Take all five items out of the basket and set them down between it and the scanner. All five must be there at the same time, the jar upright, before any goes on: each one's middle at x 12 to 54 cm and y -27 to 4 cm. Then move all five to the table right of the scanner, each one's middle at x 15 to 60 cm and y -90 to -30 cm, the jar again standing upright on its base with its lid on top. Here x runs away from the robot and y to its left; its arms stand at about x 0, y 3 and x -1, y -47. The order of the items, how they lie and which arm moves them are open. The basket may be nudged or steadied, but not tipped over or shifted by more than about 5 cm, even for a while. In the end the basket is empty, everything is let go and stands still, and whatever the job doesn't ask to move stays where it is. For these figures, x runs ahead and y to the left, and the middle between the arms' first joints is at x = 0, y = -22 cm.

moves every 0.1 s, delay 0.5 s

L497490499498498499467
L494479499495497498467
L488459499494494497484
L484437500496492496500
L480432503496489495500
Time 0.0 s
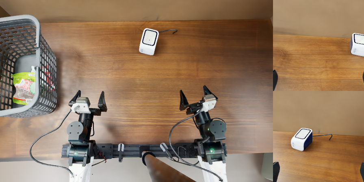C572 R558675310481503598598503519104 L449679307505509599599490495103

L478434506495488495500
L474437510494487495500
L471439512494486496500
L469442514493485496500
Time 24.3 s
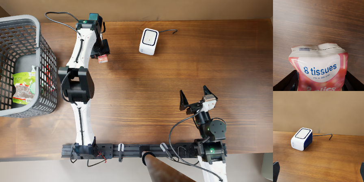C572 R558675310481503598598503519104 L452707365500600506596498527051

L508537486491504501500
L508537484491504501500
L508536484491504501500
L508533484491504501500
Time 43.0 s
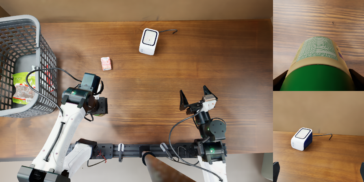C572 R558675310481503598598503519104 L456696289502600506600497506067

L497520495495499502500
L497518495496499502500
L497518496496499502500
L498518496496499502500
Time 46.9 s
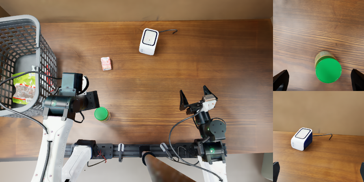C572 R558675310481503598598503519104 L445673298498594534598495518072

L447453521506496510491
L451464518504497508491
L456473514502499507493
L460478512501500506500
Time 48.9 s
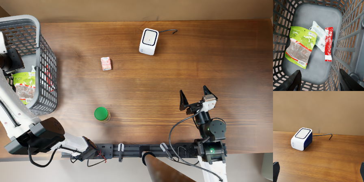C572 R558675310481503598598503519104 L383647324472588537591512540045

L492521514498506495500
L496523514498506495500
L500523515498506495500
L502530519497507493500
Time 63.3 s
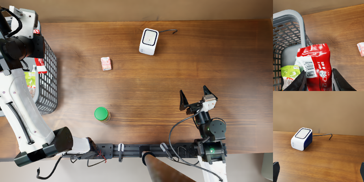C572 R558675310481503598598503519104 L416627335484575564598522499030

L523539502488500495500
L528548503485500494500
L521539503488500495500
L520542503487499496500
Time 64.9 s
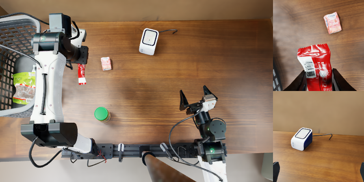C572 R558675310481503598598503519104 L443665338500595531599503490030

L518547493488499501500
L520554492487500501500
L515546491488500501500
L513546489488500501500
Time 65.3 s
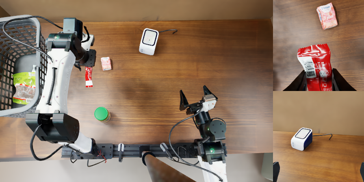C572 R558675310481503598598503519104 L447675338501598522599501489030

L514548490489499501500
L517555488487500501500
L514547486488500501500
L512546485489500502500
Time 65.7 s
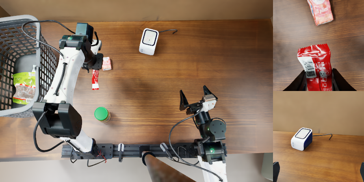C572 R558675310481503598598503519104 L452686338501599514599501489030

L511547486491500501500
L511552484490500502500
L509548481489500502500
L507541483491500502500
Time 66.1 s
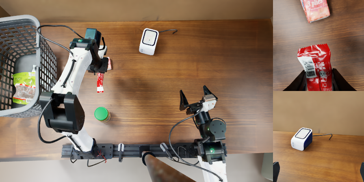C572 R558675310481503598598503519104 L456697337501600507599500489030

L505535486493500501500
L504533486494500501500
L503532485493500501500
L504529484493500501500
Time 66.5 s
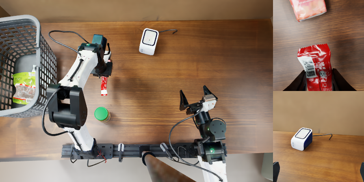C572 R558675310481503598598503519104 L458708336500600503599500489030

L504527485493500501500
L504526485493500501500
L504526485494501501500
L504526484494501501500
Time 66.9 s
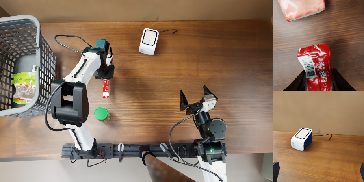C572 R558675310481503598598503519104 L459714336500600503599500489030

L504524484493501501500
L504521484493501501500
L504518485494501501500
L504516486495501501500
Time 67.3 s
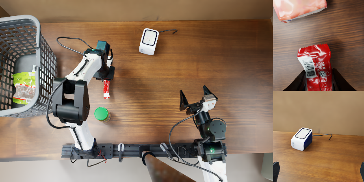C572 R558675310481503598598503519104 L459717336500600502599500490030

L503516486494501501500
L503516486494501501500
L503513488495500501500
L502508492497500501500
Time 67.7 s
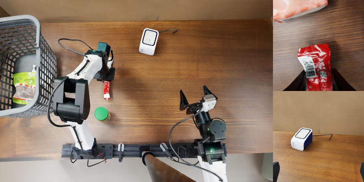C572 R558675310481503598598503519104 L459719336500600501599500489030

L501503497
L500503497
L500503497
L500503497
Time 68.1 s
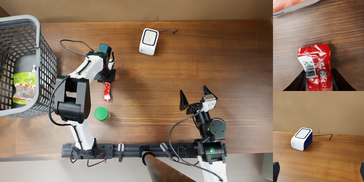C572 R558675310481503598598503519104 L460722333500600498599500488030

L500502497
L500502497
L500502498
L500501498
L500501498
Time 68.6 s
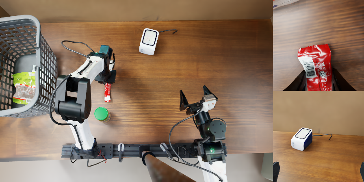C572 R558675310481503598598503519104 L460723333499600498599501489030

L500501498
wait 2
L500501499499500500521
L500501499500500500521
L498501500500500500512
L496501500
L496501500
L496501500
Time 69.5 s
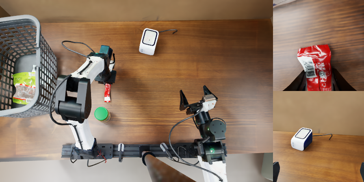C572 R558675310481503598598503519104 L460723332500600498599500488038

L496490501503499500500
L496478502506499500500
L493459504512499499500
L491439511518500499500
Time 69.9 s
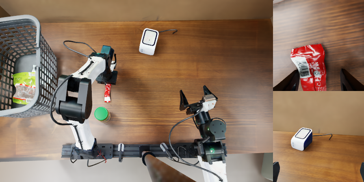C572 R558675310481503598598503519104 L461723332500600497599500487050

L484420519524501499540
L476413522526501501540
L467416519524501503527
L464417518523502505509
L473435518519502505500
L471430520521501506500
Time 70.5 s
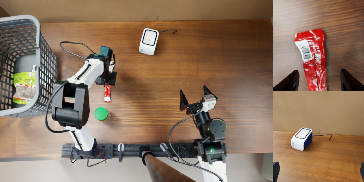C572 R558675310481503598598503519104 L461713331501600506599500487071

L466426516522501507500
L470434515520500506500
L467427514521500507500
L463423511521499508500
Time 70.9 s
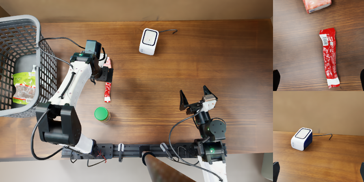C572 R558675310481503598598503519104 L452695332499598521599504487098

L468435510518499507500
L464429508520498509500
L460425505520498510500
L465435504518498509500
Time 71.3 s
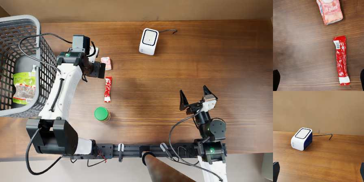C572 R558675310481503598598503519104 L446683334495595532599509487098

L460430501519497511500
L456427497518496512500
L462436497516496510500
L458434494516495512500
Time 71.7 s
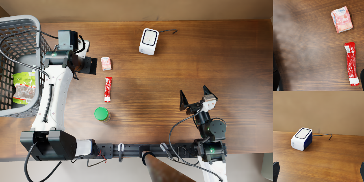C572 R558675310481503598598503519104 L436670336489591541598516491098

L452432491515494514500
L459440492513494512500
L461446490511494512500
L461454488509494512500
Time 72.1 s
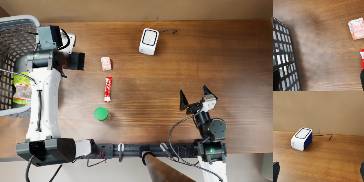C572 R558675310481503598598503519104 L425658337481585550597524497098

L453453487509492513500
L464458490508494511500
L463462490506494511500
L459467489504493511500
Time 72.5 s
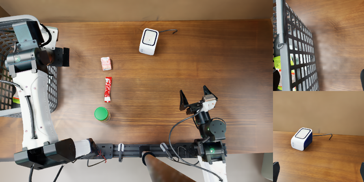C572 R558675310481503598598503519104 L414649336472580554595531503098

L451468485502491511500
L462470487503493510500
L463473487502493510500
L460476485501493510500
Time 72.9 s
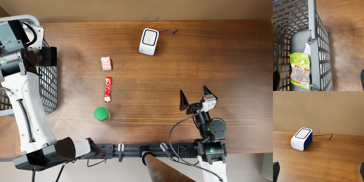C572 R558675310481503598598503519104 L404643333463576554592538510098

L452478483500491510500
L463477486501493509500
L465481486499494509500
L463485486498494509500
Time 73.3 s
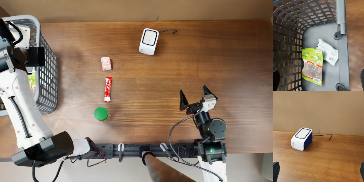C572 R558675310481503598598503519104 L392642331455576548589543516098

L456491483496492509500
L465488486498494508500
L469491489497495507500
L470495490497496507500
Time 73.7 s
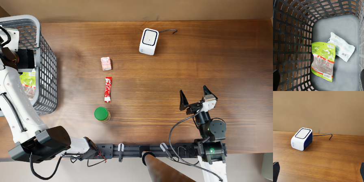C572 R558675310481503598598503519104 L381644328450577540586546519098

L466503489495496506500
L473498490496496506500
L478506491494498504500
L481512492493498503500
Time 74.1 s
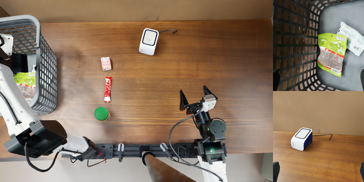C572 R558675310481503598598503519104 L372651324447580530585549519098

L480521491492498502500
L482514492494498502500
L486516492494499502500
L488517493493500502500
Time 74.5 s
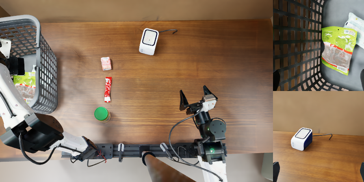C572 R558675310481503598598503519104 L366658323447582522585550517098

L489525493492500501500
L489516494494500502500
L491517494495500502500
L491516495495500503500
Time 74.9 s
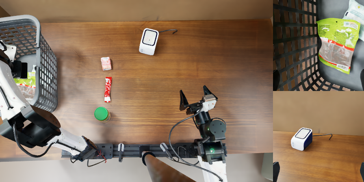C572 R558675310481503598598503519104 L363669322450585514586549512098

L492521495495501502500
L493517496495501502500
L494512497497501503500
L492505499500500504500
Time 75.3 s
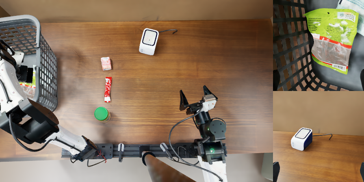C572 R558675310481503598598503519104 L363680321453588506588546507098

L492503499501500504500
L492502500501500504500
L492500500501500504500
L492498500501500504500
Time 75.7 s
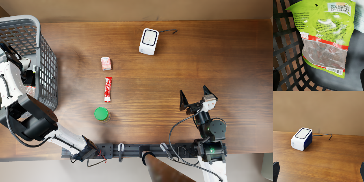C572 R558675310481503598598503519104 L363691319456590500590544502098

L492497500501500504500
L491496500501500504500
L491496501501499504500
L491495501501499504500
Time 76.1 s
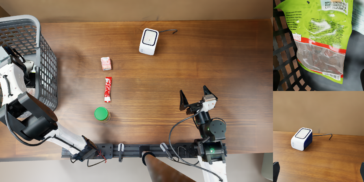C572 R558675310481503598598503519104 L364696319456590499590544502098

L491492501502499504500
L491489501502500504500
L491488502503500504500
L491487502503500505500
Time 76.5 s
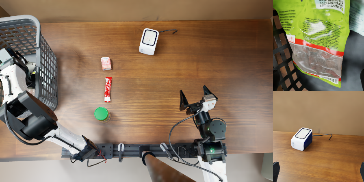C572 R558675310481503598598503519104 L364699318456590498590544502098

L491487502503500504500
L493488501502500504500
L495488501502500503500
L495489502502500503500
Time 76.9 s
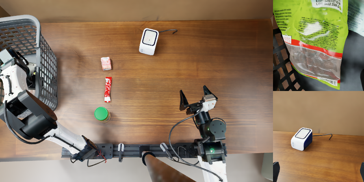C572 R558675310481503598598503519104 L364700318456590498590544501098

L496489502502500502500
L497489502502500502500
L497490502502499502500
L497490502502499502500
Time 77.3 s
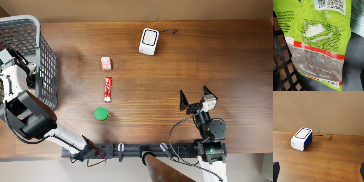C572 R558675310481503598598503519104 L363700318455589498589545501098

L497492502
L498495502
L499498500
hold
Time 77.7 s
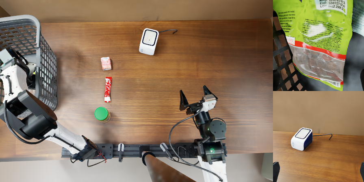C572 R558675310481503598598503519104 L363699318454589498589546501098

hold
hold
L499512500501499500500
L498523501501498500500
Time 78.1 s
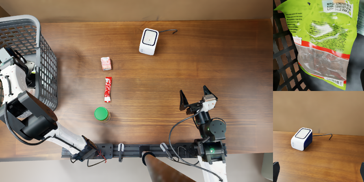C572 R558675310481503598598503519104 L362697319453588500588547502098

L499532499
L504542493497498497500
L505539491496498496500
L503539490495498495500
L500540491495498495500
L500540491494499495500
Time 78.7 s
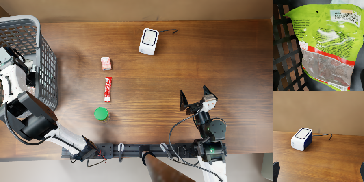C572 R558675310481503598598503519104 L360697322449586504586551504098

L500539490494499494500
L500536490494500494500
L498534491495500495500
L499533492495500495500
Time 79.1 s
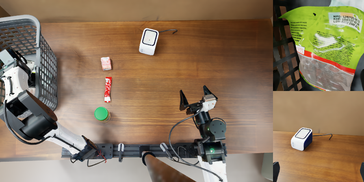C572 R558675310481503598598503519104 L359700322448585505585552506098

L499533493495501495500
L497534493495500495500
L496535493495500495500
L497534493495500495500
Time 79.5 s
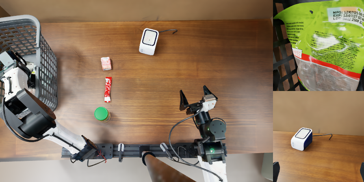C572 R558675310481503598598503519104 L357703321449586503586551507098

L498533493495500495500
L499532493495500495500
L499532493495500495500
L499532493495500495500
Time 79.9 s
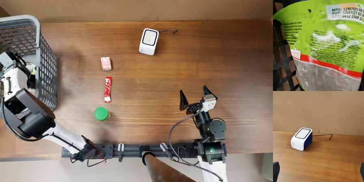C572 R558675310481503598598503519104 L357704321449586504586551506098

L500530493495499495500
L503521496497500496500
L504509500
L504504501
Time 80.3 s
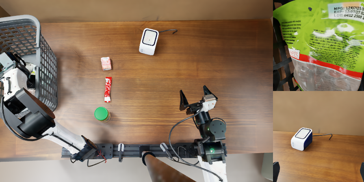C572 R558675310481503598598503519104 L356705321449586504586551505098

L504504500
L504504500
L504504500
L504504499
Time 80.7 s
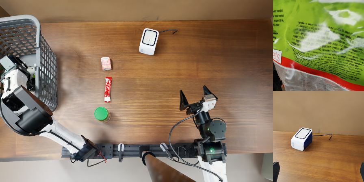C572 R558675310481503598598503519104 L355711319451587500587549505098

L504504499
L503503499
L503504499
L503503499
L503503498
L507508498499500499460
L512512498499500499460
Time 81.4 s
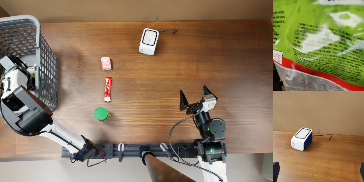C572 R558675310481503598598503519104 L355711319451587500587549505098

L512511499499500499460
L513512499499500498460
L512513499499500497460
L510516499501499494460
L509512499501499493461
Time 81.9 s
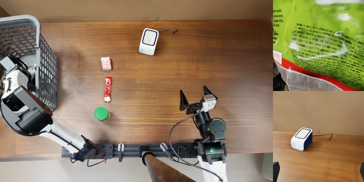C572 R558675310481503598598503519104 L355712319451587500587549505079

L509509499501499493462
L509505499501499493462
L508502500502499493490
L508498501502499493490
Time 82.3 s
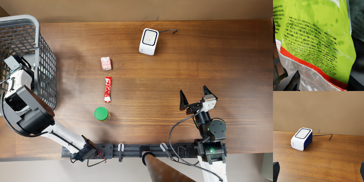C572 R558675310481503598598503519104 L357711319446584499584554503047

L507496501502499493490
L507494502503499494464
L506492502503499495466
L506489503504499495466
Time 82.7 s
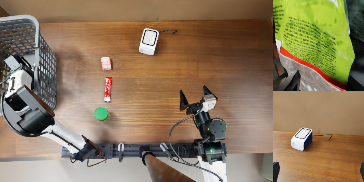C572 R558675310481503598598503519104 L357711319446584499584554502046

L505486503504499495467
L504481504506499497490
L503477505508499498490
L502465506510499501490
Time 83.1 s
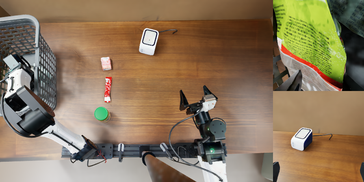C572 R558675310481503598598503519104 L357710319448585497585552501042

L500500500500500500470
L500500500500500500472
L500502499499500500473
L500501499500500500474
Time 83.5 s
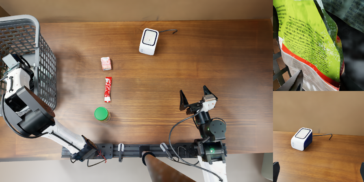C572 R558675310481503598598503519104 L358708318449586497586551501039

L500501500500500500474
hold
hold
hold
